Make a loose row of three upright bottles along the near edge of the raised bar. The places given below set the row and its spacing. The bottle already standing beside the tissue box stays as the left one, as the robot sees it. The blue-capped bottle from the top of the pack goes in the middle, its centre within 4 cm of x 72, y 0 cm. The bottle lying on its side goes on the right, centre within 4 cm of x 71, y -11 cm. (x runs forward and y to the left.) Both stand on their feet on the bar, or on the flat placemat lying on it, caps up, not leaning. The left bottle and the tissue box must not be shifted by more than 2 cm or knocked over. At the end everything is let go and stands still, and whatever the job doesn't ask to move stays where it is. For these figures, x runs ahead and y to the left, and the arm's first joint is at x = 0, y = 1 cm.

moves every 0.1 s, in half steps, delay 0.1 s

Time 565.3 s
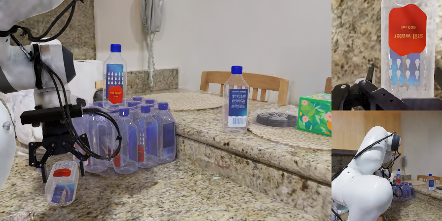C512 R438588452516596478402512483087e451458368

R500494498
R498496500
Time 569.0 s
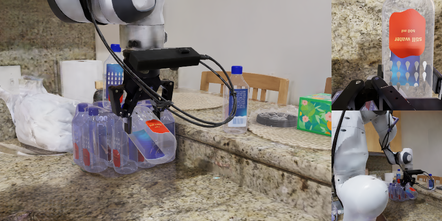C512 R493547430493598521414505450063e443437323

R642450465575512532490
R640454473573522530490
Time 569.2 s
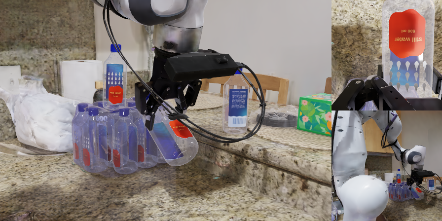C512 R504544427484591539412504453063e445437320

R629458475570530527490
R627460479568536525490
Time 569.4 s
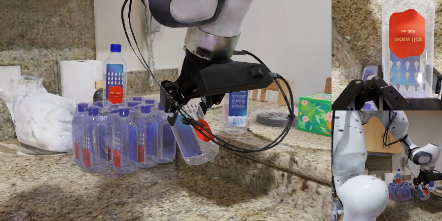C512 R514541425480580556408504460063e447437319

R631462480568538523490
R639460480568540521490
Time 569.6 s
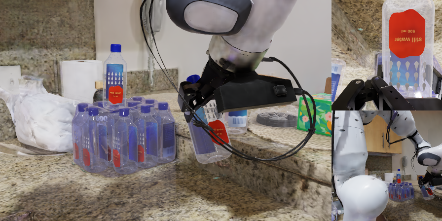C512 R522538424480568571404503471063e450437319

R649462480569542515490
R657464478567544513490
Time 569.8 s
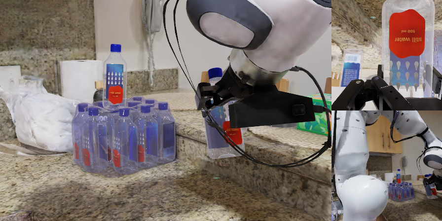C512 R532535423484552584402501481063e454438320

R672468488558550506490
R685474499546554501490
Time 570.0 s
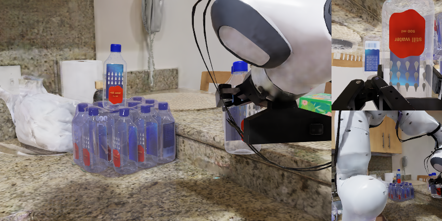C512 R543531421494537593400499494063e458439323

R684486531528544497490
R677496557515534496490
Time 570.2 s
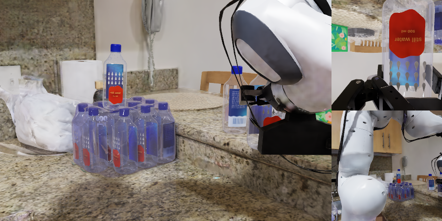C512 R556529422506527596400498507063e463440328

R653518570504520496490
R635538573500512496490
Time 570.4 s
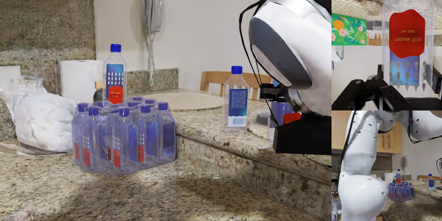C512 R566528427512524596401499512063e468443333

R597558550498508500490
R567564529498506500490
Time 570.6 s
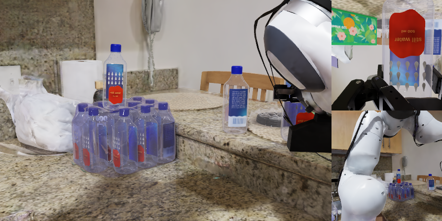C512 R573532433513524596401500513063e473447339

R546546507
R533522493
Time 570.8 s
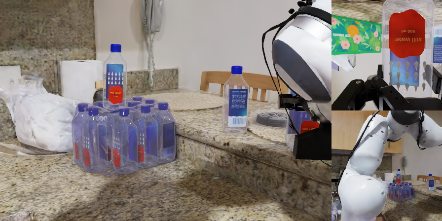C512 R575537436512525596401498513063e477450343

R526502487500506498490
R522492486500506496490
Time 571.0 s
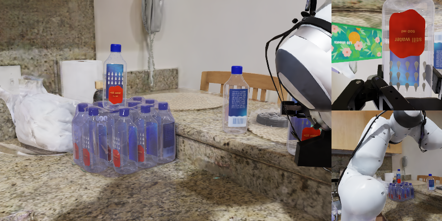C512 R576539436512525596401498513063e478451344

R518490486500506498490
R513494487
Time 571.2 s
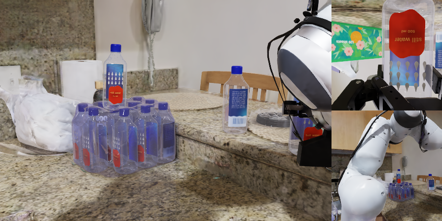C512 R578538435513525596401499514063e478451344

R507496491
R503498494
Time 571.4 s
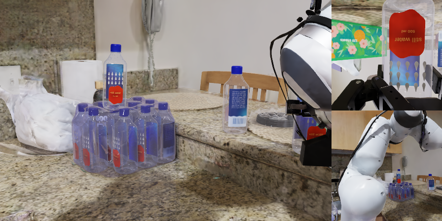C512 R579537434514525596401499515063e478451344

hold
hold
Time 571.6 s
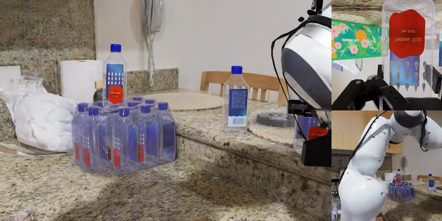C512 R579537434514524596401499515063e478451344

hold
hold
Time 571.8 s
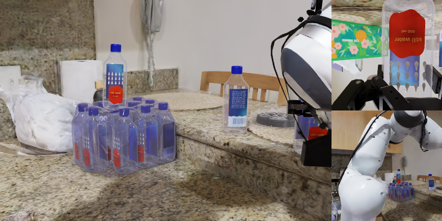C512 R579538434515525596401499515063e478451344

R496498498
R496498498
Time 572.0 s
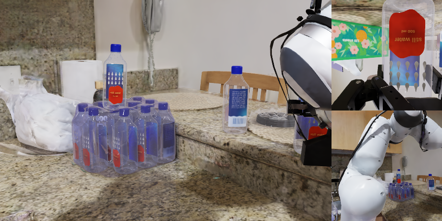C512 R579537434515525596401499516063e478451344

R496500498
R496502498
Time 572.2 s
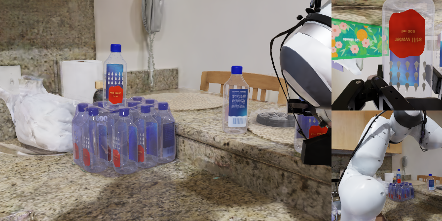C512 R579537434515525596401499516063e478451343

R494504497
R496502498
